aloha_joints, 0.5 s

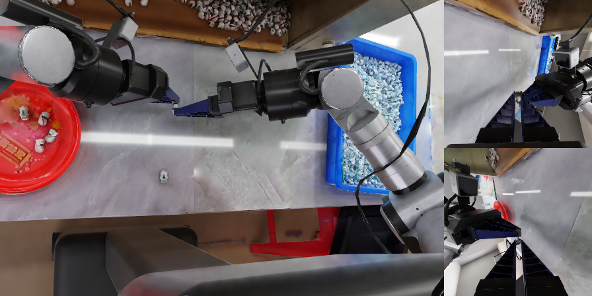R joints -30 -40 38 -94 -97 60 -73, 291 6 73, -4 84 -55, 2 -55 -84, 12. L joints -26 45 -37 -94 101 54 74, 315 18 72, 4 -84 -54, 2 -54 84, 12. Camera 155 200 715, 10 -40 -91, -1 -92 40
[-0.459, 0.782, -0.643, -1.638, 1.754, 0.934, 1.297, 0.12, -0.516, -0.701, 0.656, -1.634, -1.701, 1.039, -1.280, 0.12]

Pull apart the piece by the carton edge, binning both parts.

[-0.479, 0.788, -0.624, -1.605, 1.787, 0.967, 1.318, 0.00, -0.488, -0.740, 0.640, -1.681, -1.716, 1.043, -1.277, 0.00]
